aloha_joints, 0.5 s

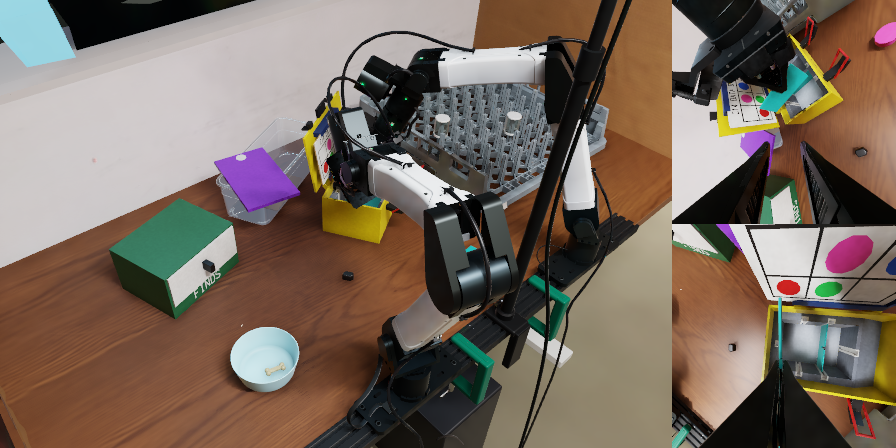R joints 34 111 99 -54 -9 -2, 379 20 171, 26 34 -90, 60 -79 -13, 3. L joints -17 65 51 -28 17 74, 313 111 221, 62 -46 -64, -73 -4 -68, 30. Camera -356 698 881, 58 -48 -66, -63 -77 0
[-0.289, 1.136, 0.895, -0.492, 0.292, 1.287, 0.31, 0.591, 1.933, 1.727, -0.940, -0.152, -0.033, 0.03]

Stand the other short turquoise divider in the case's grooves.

[-0.055, 1.424, 0.756, -0.070, 0.901, 0.674, 0.31, 0.603, 1.952, 1.676, -0.883, 0.011, 0.020, 0.00]
